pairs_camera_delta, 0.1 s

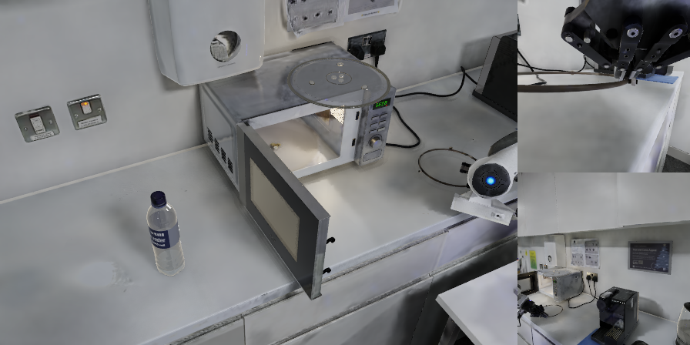R 601 0 1285, 40 -5 92, 89 27 -37, 6. Camera 877, -1 -77 -63

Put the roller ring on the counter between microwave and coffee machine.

position x=+19 y=-26 z=+26 rotation rx=+0.6 ry=+1.3 rz=+2.1 grip=-6
